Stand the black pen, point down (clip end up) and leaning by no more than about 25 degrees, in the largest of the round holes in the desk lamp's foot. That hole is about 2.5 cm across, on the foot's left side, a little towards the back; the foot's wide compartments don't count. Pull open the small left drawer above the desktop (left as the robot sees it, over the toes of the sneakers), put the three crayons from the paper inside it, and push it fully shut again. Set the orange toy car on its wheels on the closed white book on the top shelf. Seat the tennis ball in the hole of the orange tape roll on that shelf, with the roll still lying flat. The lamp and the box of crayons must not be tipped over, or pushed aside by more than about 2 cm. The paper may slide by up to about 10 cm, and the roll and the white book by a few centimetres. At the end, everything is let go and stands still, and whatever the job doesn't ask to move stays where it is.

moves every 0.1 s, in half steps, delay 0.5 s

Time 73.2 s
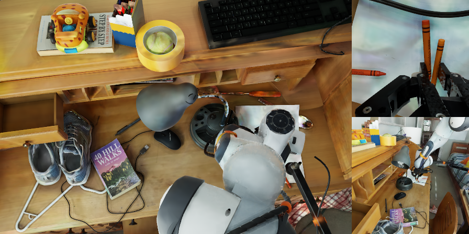C569 R578776324515599505455502589015e519632251

R500508489
R500508489
R500508489
R500488489
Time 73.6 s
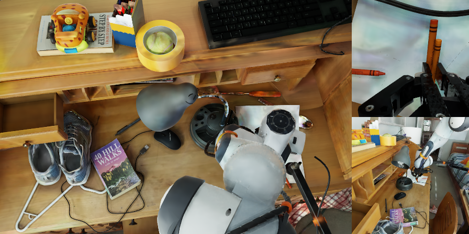C569 R578776324514599505455502589015e519632251

R500466489
R500436489
R500408489
R495380490
R489362485
R483388478493500502490
R479420472493500502490
R476452467493500502490
R478472468493498502490
R479480471493498502490
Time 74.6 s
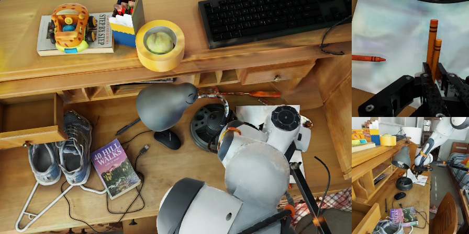C569 R581766326515599507455501589015e518628249

R482476476493498502490
R484474481
R488476487
R492484493
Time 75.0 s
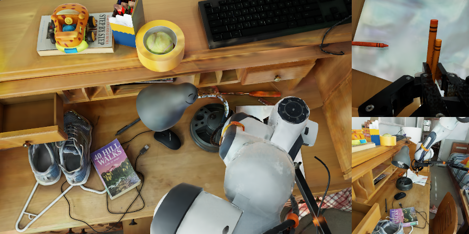C569 R580759326515599507455500589015e517622246

R498494495
hold
R504508501
R505508504
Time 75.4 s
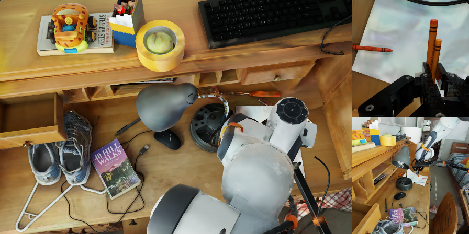C569 R578757323514599505454502589015e516620245

R504506506
R506506507
R506506507
R506506507
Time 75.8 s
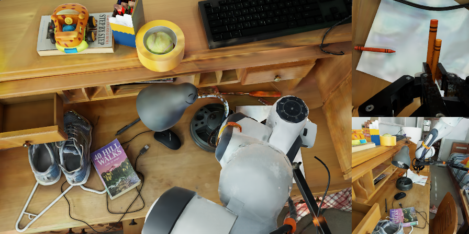C569 R578756322514599504455503589015e515618244

R506506507
R506506507
R506504507
R504502506
R503502503
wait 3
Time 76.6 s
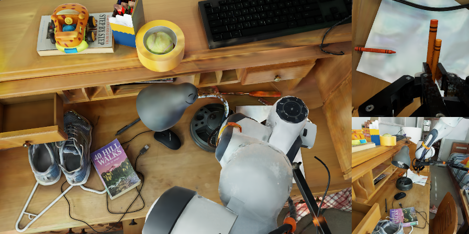C569 R578756322514599504454503589015e515619245

hold
R474488490499494497490
R448476480497488497490
R435472475496486499490
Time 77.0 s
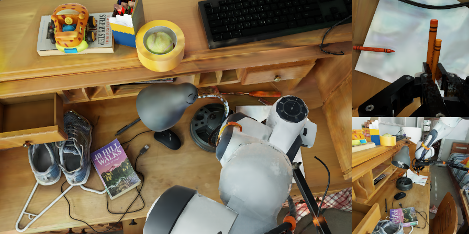C569 R578757323514599504454503589015e515619245

R414460467496484499490
R405450457497482497490
R401444451497482497490
R417450453497486497490
R418450451497486497490
R416450450497486497490
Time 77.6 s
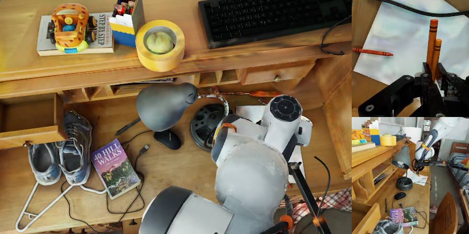C569 R573756322514599502449505586015e512616244

R407450447497484497490
R421456454499488497490
R417454453499488497490
R416452452499488497490
